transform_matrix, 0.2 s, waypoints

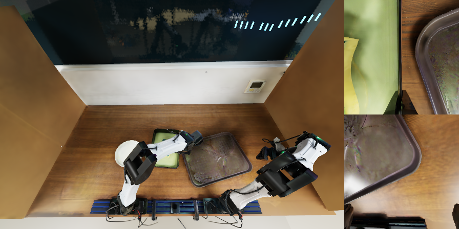R 190 -489 158, 10 27 -96, -31 -91 -29, 91. L 295 -30 83, 32 16 -94, -8 -98 -19, 3. Camera -62 3 879, 63 1 -78, 0 -100 -2
right matrix: 0.946 -0.307 0.104 0.190 -0.324 -0.906 0.273 -0.489 0.010 -0.292 -0.956 0.158; gripper: 0.091
left matrix: 0.945 -0.082 0.316 0.295 -0.138 -0.978 0.159 -0.030 0.296 -0.194 -0.935 0.083; gripper: 0.003

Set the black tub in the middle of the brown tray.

right matrix: 0.946 -0.308 0.104 0.190 -0.325 -0.906 0.272 -0.489 0.011 -0.291 -0.957 0.158; gripper: 0.092
left matrix: 0.880 -0.221 0.421 0.288 -0.279 -0.957 0.081 -0.070 0.385 -0.189 -0.903 0.125; gripper: 0.000
